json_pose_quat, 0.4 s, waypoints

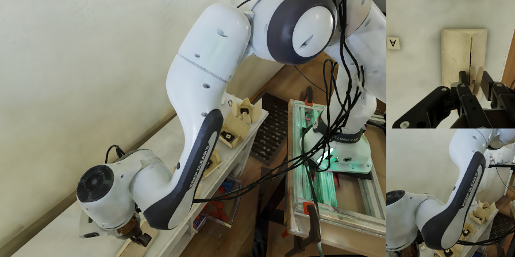R 515 445 71, 0 0 -100, -97 25 0, 23. Camera 298 571 764, 19 -64 -75, -96 -29 0
{"arm": {"position": [0.515, 0.445, 0.071], "rotation": [0.000, -0.614, 0.790, 0.002], "gripper": 0.023}}

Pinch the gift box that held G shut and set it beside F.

{"arm": {"position": [0.515, 0.444, 0.150], "rotation": [-0.002, -0.565, 0.825, -0.001], "gripper": 0.000}}
